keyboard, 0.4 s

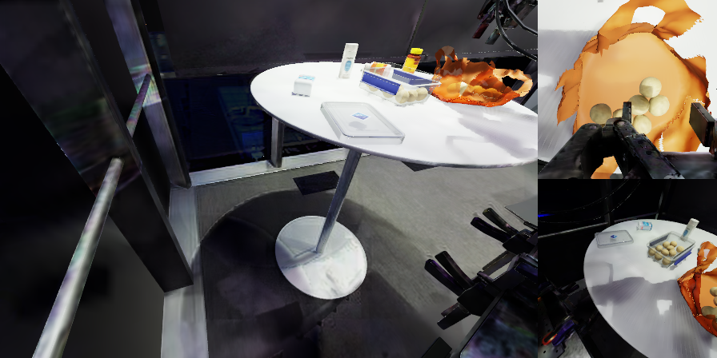R 641 55 756, -3 99 13, 1 -13 99, 56. Camera 226, 3 64 77, 100 -4 0

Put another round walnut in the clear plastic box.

> d11 f45 w6 i1 e3 j1
